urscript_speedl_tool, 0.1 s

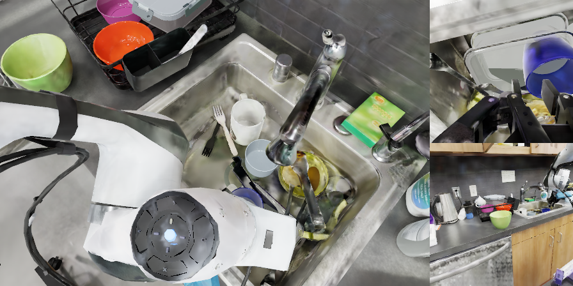R 67 545 99, 29 94 18, -50 -1 86, 30. Camera 560, 0 89 45, 100 0 0

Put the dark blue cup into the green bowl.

speedl(in_tool([0.007, 0.007, 0.077, 0.00, 0.00, 0.00]), a=5)
rq_move(167)
